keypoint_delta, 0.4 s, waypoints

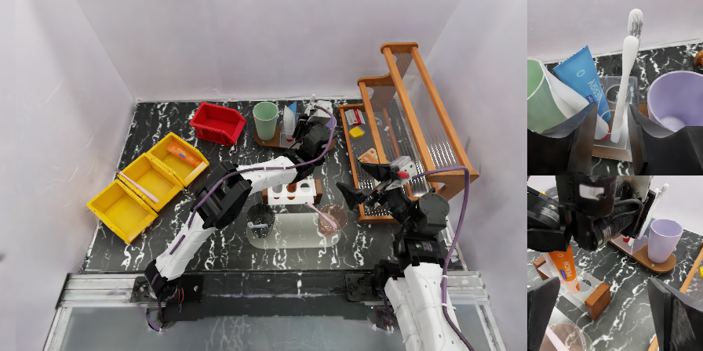R 224 622 369, -60 -5 80, 80 1 60, 90. L 120 695 619, -2 7 100, 99 16 1, 28. Camera 849, -2 86 51, 100 2 0

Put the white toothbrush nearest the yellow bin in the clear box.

R500500500496500497504500503 L490436465504495500495496499
